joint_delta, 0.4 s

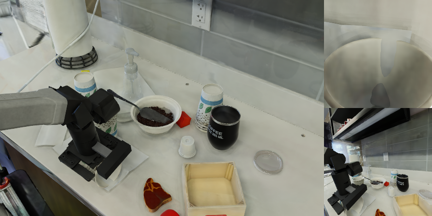R joints 8 83 58 -55 -7 84, 261 100 39, 16 14 -98, -95 -24 -19, 74. Camera 41 -487 696, 50 59 -64, 77 -64 0

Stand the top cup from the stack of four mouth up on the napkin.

R504504501500503510500
